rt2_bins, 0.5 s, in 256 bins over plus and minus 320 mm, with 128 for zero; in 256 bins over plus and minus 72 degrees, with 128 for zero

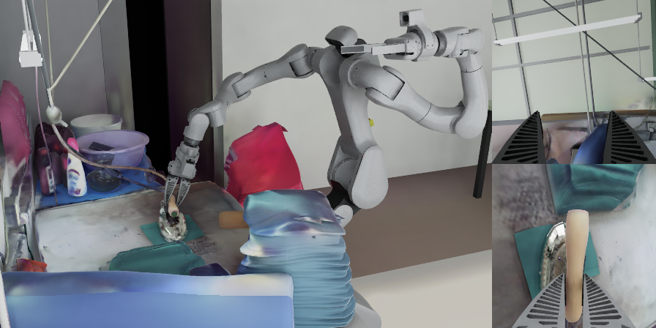R 582 -187 111, 33 -4 -94, 94 -12 33, 30. L 203 431 744, 100 9 -1, 8 -99 -11, 119. Camera 986 1676 956, -33 -88 -34, -94 35 0

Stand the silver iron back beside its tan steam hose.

0 128 116 143 128 129 128 255 128 128 128 128 128 128 3
